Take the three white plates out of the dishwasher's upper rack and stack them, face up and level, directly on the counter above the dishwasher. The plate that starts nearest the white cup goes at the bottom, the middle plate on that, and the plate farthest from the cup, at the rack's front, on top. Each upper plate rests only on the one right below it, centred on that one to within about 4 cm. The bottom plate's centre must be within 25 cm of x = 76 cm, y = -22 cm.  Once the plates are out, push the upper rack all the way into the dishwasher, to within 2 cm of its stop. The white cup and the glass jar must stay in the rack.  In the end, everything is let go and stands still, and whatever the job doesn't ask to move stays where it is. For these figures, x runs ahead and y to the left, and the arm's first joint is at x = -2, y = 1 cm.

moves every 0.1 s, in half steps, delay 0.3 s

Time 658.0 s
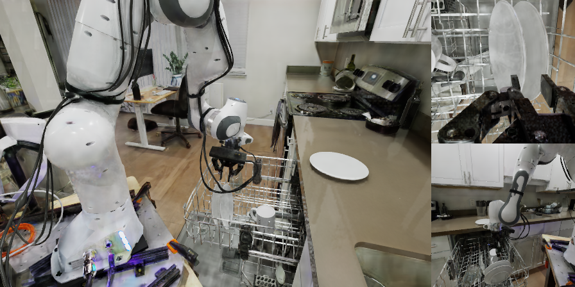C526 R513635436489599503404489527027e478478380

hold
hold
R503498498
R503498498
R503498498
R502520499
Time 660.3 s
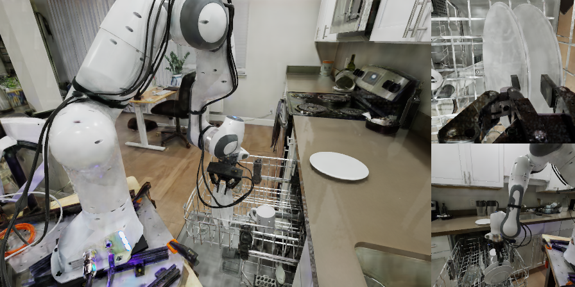C526 R510652435487599502404487526027e486488388

R508516512
R507516510
R505514508
R504512507
R503506505
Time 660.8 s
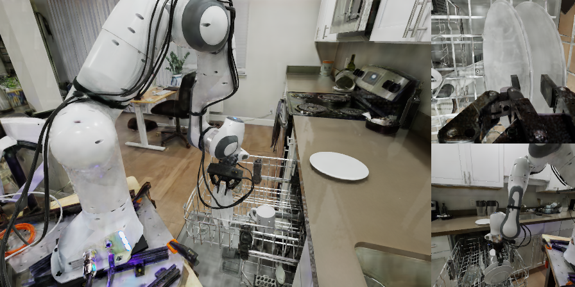C526 R510653436487599502404487525027e487490388

hold
hold
R499496498
R499496498
R499496498
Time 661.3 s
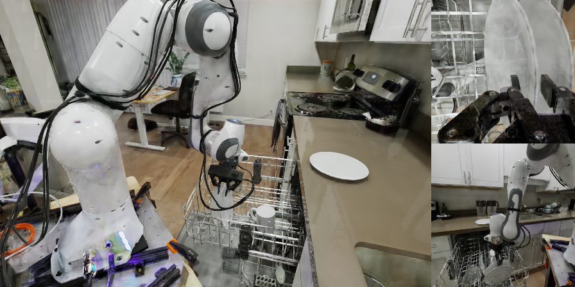C526 R511655437488599503404487525027e489492389

R499496498
R499496498
R499496498
R499496498
R499496498
R499496498500500500473
R499496498500500500473
R499496498500500500475
R499496498500500500484
R499496498500500500492
R499496498500500500493
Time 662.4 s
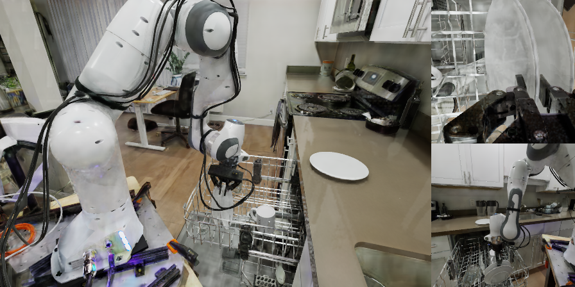C526 R511655437488599503404488526012e489492389

R499496498500500500493
R499496498
R499496498
R499496498
R499496498
R494474499
R491452501
R485410503
R477374505
R473348503
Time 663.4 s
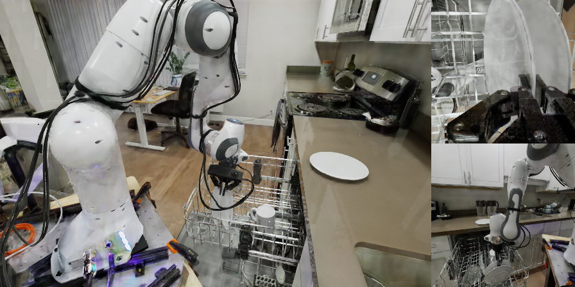C526 R511654437488599503404488525008e487490388

R469334501497502499493
R487340494493500485493
R504350488492498472493
R525374486488500460493
R536394486485500455493
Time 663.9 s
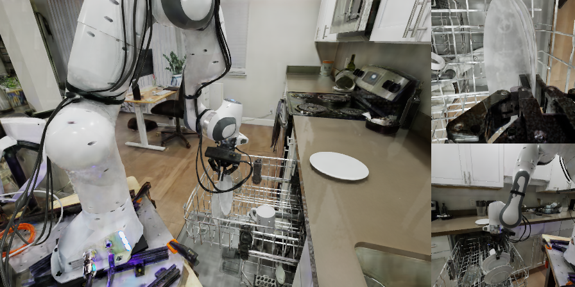C526 R509633440489599504404489526008e476477381

R546410487485502450493
R553418490485502450493
R558420494486504449493
R562418496486502449493
R564416499485502448493
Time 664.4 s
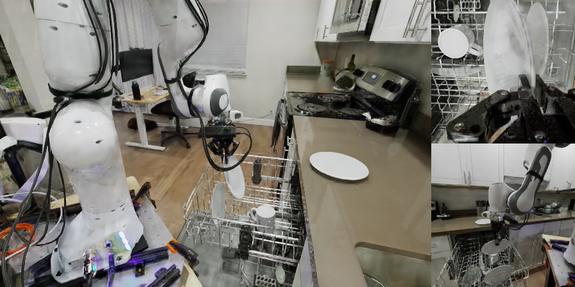C526 R514613437515599496404515525008e457466375

R569414503487502447493
R574414507487502447493
R579414511487502447493
R589424512487500451493
R596432512490500454493
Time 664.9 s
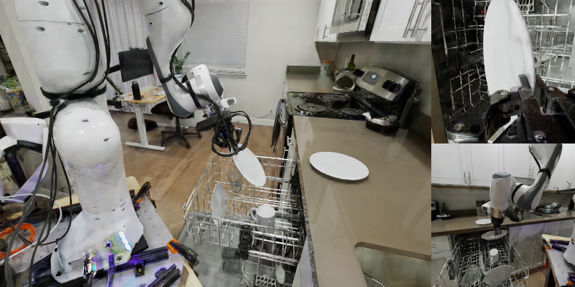C526 R524600434545588487415547523008e449463371

R592446514491500460493
R597464514492500469493
R602480515494500475493
R611494514493500478493
R590504518493500485493
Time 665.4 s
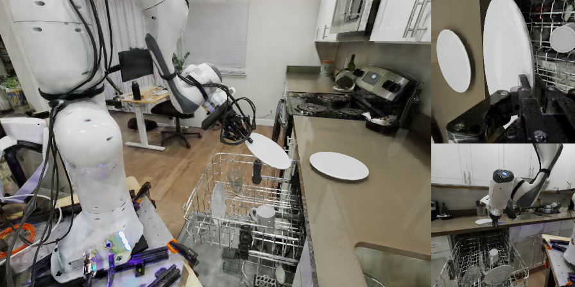C526 R538587432568570481432571520008e447463371

R592512517493500490493
R597518518495498492493
R611518517496498491493
R591518515496500493493
R595522515497500495493
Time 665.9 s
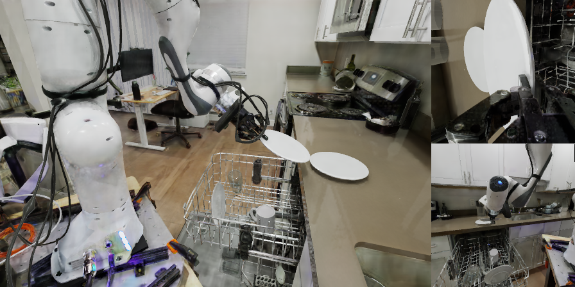C526 R552584430576561479441579518008e453464374

R599524517497498495493
R611524517496498493493
R592524517497498495493
R595528517498498497493
R600530519500496496493
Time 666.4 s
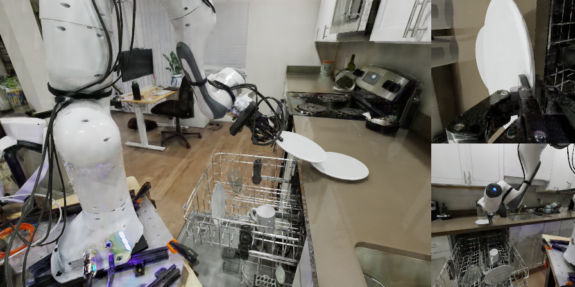C526 R567585428579557477445582517008e461468377

R611530517498496494493
R593530519
R595532517498496497493
R591532520
R590530521498496497493
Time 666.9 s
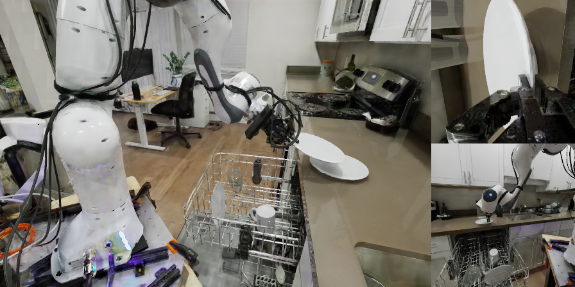C526 R581586427581553476449585516008e469472380

R586530518
R572530520
R563530521499494498493
R556528521497494499493
R551526520497494499493
